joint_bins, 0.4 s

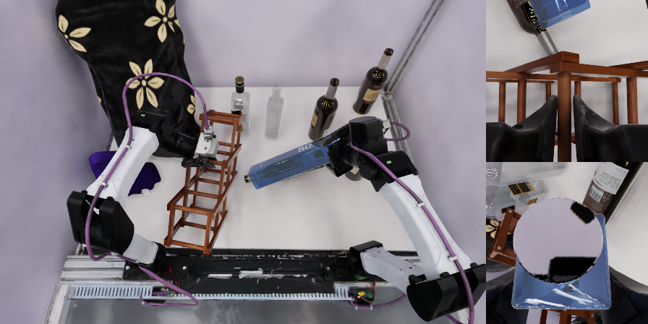R joints 16 62 63 -47 1 74, 280 -189 251, 68 18 -71, -58 -46 -67, 60. L joints -14 87 79 -70 53 86, 261 123 224, -7 -81 -59, -97 20 -16, 12. Camera -160 12 968, 49 3 -87, 1 -100 -3

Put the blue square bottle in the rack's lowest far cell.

151 172 184 109 157 92 55 128 128 128 128 128 128 0
